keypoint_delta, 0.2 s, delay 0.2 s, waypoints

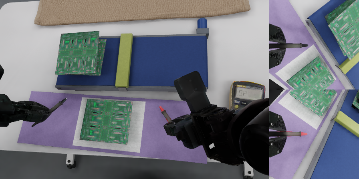R -9 683 155, -39 87 30, 86 23 45, 12. L -390 686 205, 49 85 16, 68 -26 -69, 12. Camera 752, -16 92 35, 99 17 0

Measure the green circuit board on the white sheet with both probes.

R454486528488494485476502463 L546486512507494489509502463
